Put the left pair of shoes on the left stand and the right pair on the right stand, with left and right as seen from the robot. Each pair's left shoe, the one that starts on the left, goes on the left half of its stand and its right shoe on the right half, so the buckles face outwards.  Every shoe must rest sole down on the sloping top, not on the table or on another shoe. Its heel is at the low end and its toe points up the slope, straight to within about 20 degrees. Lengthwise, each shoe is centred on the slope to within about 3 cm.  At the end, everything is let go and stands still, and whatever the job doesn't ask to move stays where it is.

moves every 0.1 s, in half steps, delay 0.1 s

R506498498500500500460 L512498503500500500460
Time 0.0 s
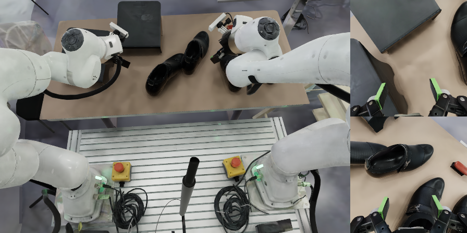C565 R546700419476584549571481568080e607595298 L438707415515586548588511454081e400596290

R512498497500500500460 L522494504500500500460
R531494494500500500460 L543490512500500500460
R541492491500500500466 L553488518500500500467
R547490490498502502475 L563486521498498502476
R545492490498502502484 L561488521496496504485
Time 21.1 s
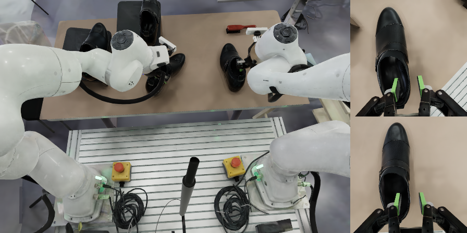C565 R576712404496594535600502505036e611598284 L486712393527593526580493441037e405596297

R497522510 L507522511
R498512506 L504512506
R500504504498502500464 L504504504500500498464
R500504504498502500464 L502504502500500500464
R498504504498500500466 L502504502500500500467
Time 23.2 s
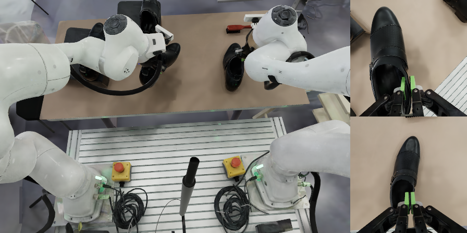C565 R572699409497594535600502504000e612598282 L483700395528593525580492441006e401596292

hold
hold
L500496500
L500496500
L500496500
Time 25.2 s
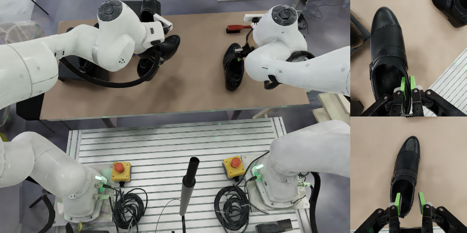C565 R572699408496594535600502504035e612598282 L483686395528592526580492441006e396596286

R502496496 L470444498502494498494
R502496496 L458448497504494498494
R500498494 L454452494504492498494
R500498494 L448458496504492498494
R500498494 L448460498504492498494
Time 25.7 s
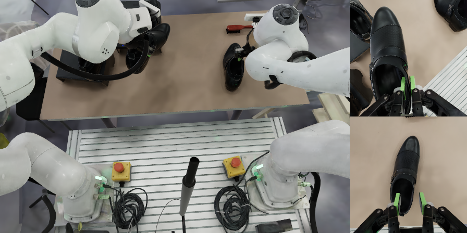C565 R572698408496594534600502504036e612598281 L473672395527591530584493446006e390598276

R500500494500504500500 L442468501504492498494
R501500492 L442472503504492498494
R503500492502504498500 L440476503504492498494
R505500492502506498500 L438478503504492498494
R505502492500508498500 L435484507504492498494
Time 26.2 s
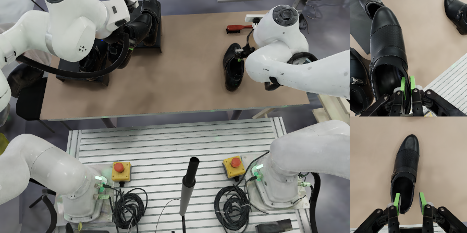C565 R572698406497594535600502502036e613599280 L458663395526590536588494453006e385602266

R505504492500508500500 L437488507504492498494
R505502492500508500500 L437494511504492498494
R505502492502506498500 L437494511506494498495
R503504492502506498500 L435496511506494496494
R503504492500508498500 L435498511506492496494
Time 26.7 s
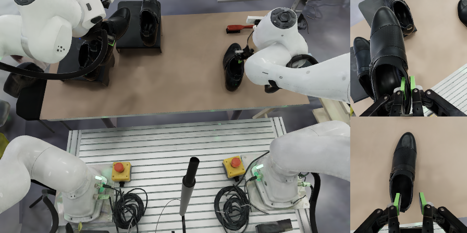C565 R573699404499594534600502496036e612599278 L440661397524588542592494460006e383605258

R505504492500508500500 L435500513504492498494
R505504492500508500500 L437500515504492498494
R504504494502508500500 L436500517506492498494
R502506494502506498500 L437502515506494496494
R502504494502506498500 L437504515506494496494
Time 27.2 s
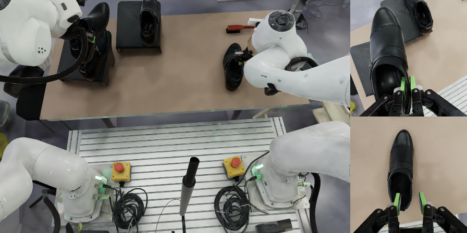C565 R573700403501594534599503489036e611600276 L423661401521585548595494468006e383608253

R504504494500506498500 L436504517506492498494
R504504496500506498500 L436504519506492498494
R502504496500506500500 L438504517504492498494
R502504496 L438506521504494496494
R502506496502504500500 L438510523506494498494
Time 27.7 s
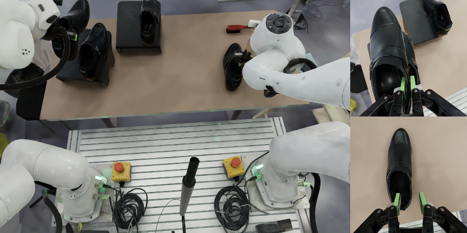C565 R573701402503594534599502485036e610600276 L406662404519583553597494475006e383609251

R502504496 L444522524504494498494
R504504496 L448530522504494500495
R504502498 L462542519
R504504498 L470552518
R502504498 L485564511
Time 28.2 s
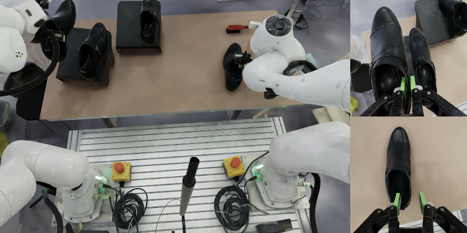C565 R574702401503594534599503484036e610600275 L393669409516581556598494480006e383607254

R502504498 L491566509
L499566508
R502502498 L498560506
L500538506
L500528506
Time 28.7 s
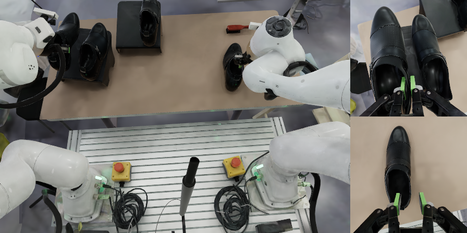C565 R574702400503594534599503484036e610600275 L391685410516581556598494480006e382604261

L500526506
L502532504
L502524504
L502516504
L500514504
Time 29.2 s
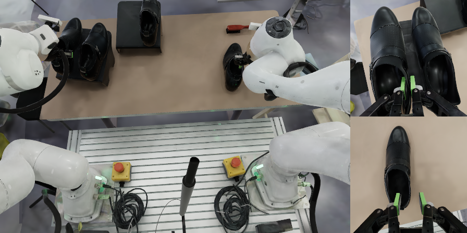C565 R574702400503594535599503483036e609601275 L391692410516581556598494480006e382603264

L500516504
L500514504
R500502500 L500514504
L502514504
L500510504
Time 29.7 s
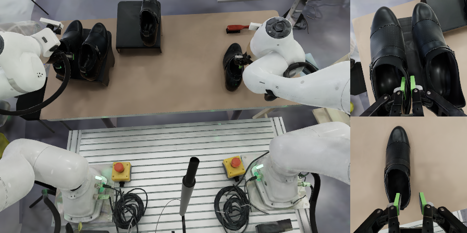C565 R574703400504594535599502483036e609601274 L391696410517581556598494480006e381603266

L500504506
L500500504
L500500504
L500500504
L500500504
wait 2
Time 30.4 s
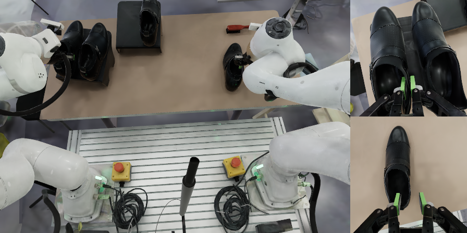C565 R574703400504594535599502483036e609601275 L391696410517581556598494480006e381602267

hold
hold
hold
R502512504 L500500500500500498519
R501524508 L500500500500500498518
R503546516 L500500500500500500517
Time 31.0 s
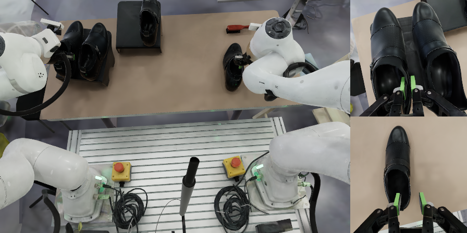C565 R574704401504594535599502483036e609600276 L391696411517581557598494480012e381602267

R502556520 L502504496498500500509
R503554518 L500500496
R501542516 L498498496
R499522508 L498490496
R502512504 L498486496
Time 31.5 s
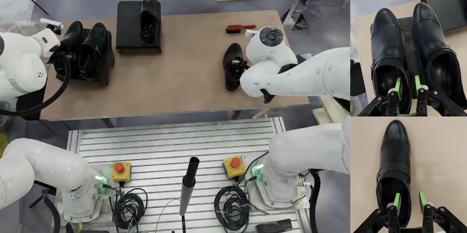C565 R574716405503594534599502483036e604596288 L391695410517581557598493480025e381602267

R500504502500500498463 L496480494
R500502502500500498463 L497478492
R500502502500500500466 L497472490
R502500500500500500474 L497468490
R502500500500500500483 L495464488
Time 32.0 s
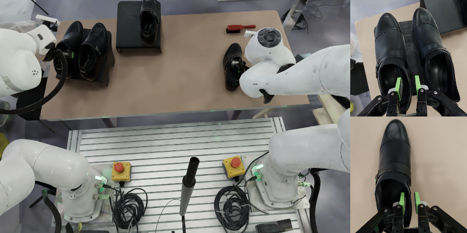C565 R575717406504594535599502483008e603596291 L390689409517581557598493479025e381605261

R500500498500500500491 L495462484
R500500498500500500494 L493460481
R500500500500500500494 L494458479
R500490500500500500494 L493460481
R500478500 L494464479
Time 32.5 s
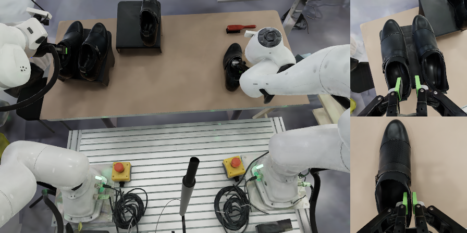C565 R575717406504594535599502483006e603596290 L388679405517581557598493479025e382608253

R496454502 L493470481
R492440503 L495476484
R492454501 L499486490
R492466503 L498492494500500500512
R490474505 L498494494500500500512
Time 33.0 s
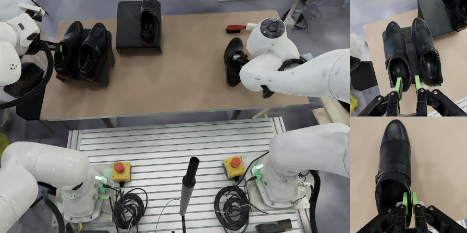C565 R574708406505594535599501483006e605597284 L387673402517581557598493479026e383612247

R488468505 L496494494500500500509
R490472501 L498494494
R494478502 L498496496
R494484502 L500496496
R494484504 L498498496
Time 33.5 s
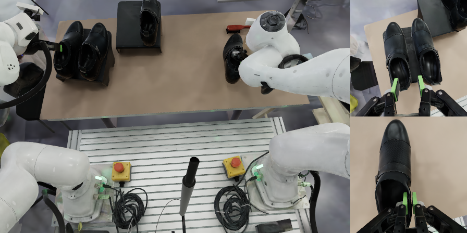C565 R572702407505594535599501483006e606598282 L387672401518580557598493479037e383612246

R492484503 L498498496
R492480503 L498498496
R492484501 L500496496
R494488500 L500498498
R496494500
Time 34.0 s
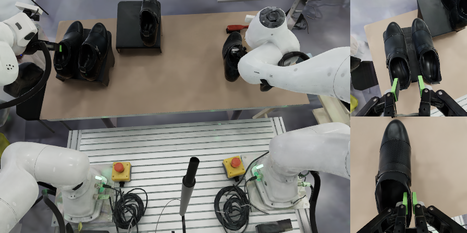C565 R571700407504594534599501483006e606598281 L387671400518580557598493479037e383613245

R498494500
R498494500
R498494500
R498496500
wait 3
R492492505
R481484509
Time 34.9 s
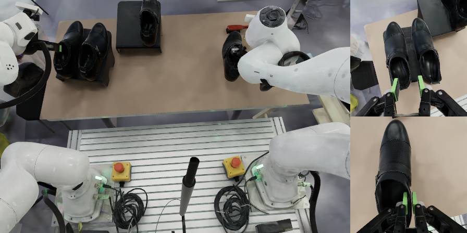C565 R570699407504594535599502483006e606598282 L387671400517581557598493479037e384613245

R463470515
R450464518
R442466521502500500494
R440474521502498500494
R438482521504498500494
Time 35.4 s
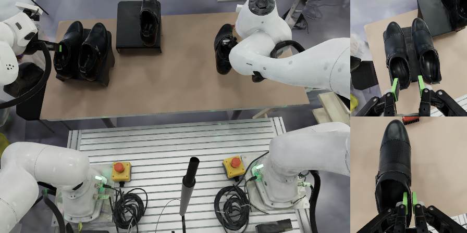C565 R559691411503593536599502484006e604597285 L387671400517581557598493479037e384613245

R436484523504498498494
R436486523506498498494
R436488521506498498494
R438486521506498498494
R436484521506498498494
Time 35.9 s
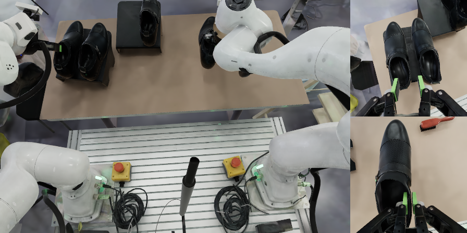C565 R540686416502592540599503488006e600595294 L387671400517581557598493479037e384613245

R436484519
R436484517504500498494
R435482515506498498494
R435482515506498498494
R437482511506498498494
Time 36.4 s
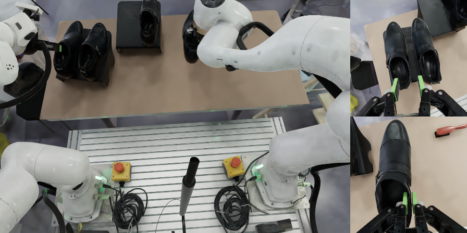C565 R525682419502590544599503490006e596595301 L387671400517581557598493479037e384613245

R437480513506498498494
R435478509506498500494
R435476509504498498494
R435476509506498498494
R435476507506498498494
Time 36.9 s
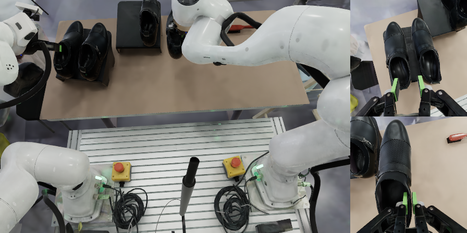C565 R508676421501588548600503493006e592596310 L387671400517581557598493479037e384613245

R435476505506498500494
R437474507504498500494
R435474509506498498494
R435478509506498498494
R433478511506498498494
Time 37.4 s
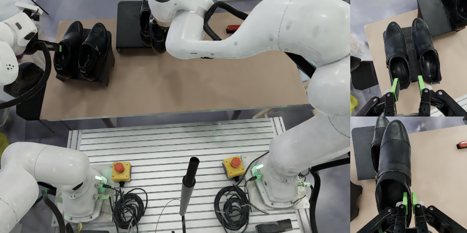C565 R489669422500585552600503496006e587598321 L387671400517581557598493479037e384613245

R435478513506498500494
R434478519
R432482519504498498494
R434486527
R435490531504500500494
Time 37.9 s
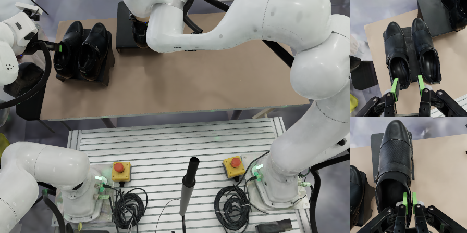C565 R473664426499583555600502499006e579605334 L387671400517581557598493479037e384613245

R440496541
R444500548
R450508552
R455514557
R463520559
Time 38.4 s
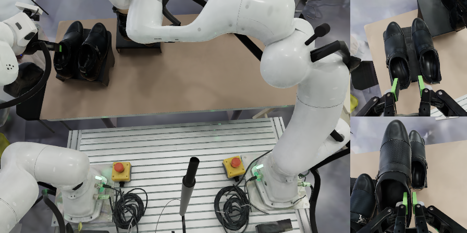C565 R460665436499583556600503498006e568615345 L387671400517581557598493479037e384613245

R465524559
R469534558
R473536556
R480544549
R483550543
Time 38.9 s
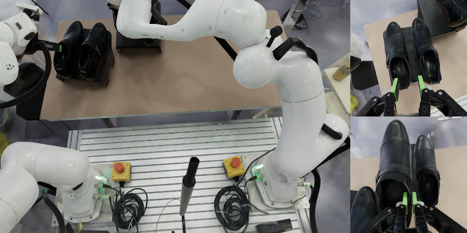C565 R453674450499583556600503498006e557630353 L387671400517581557598493479037e384613245

R488558529
R490556521
R495538510
R498530506
R498528502
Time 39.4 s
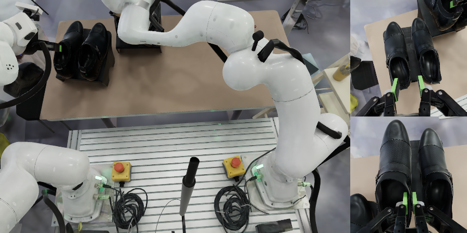C565 R451687455499583556600502498006e553638356 L387671400517581557598493479037e384613245

R498534504
R498524504
R500518504
R500514502
R500518502
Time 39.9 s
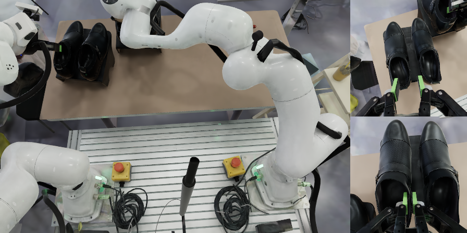C565 R451693455499583556600502498006e554639357 L387671400517581557598493479037e384613245

R498516502
R498516504
R498516504
R500510504
R500506502
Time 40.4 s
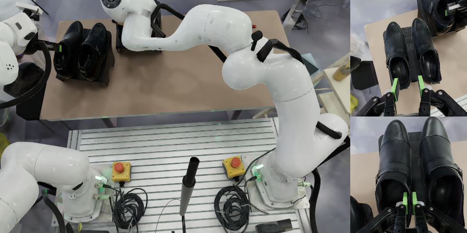C565 R451696456499583556600502498006e554639357 L387671400517581557598493479037e384613245

R500506500
R500506500
R500504500
R500504500
R500504500
R500504500
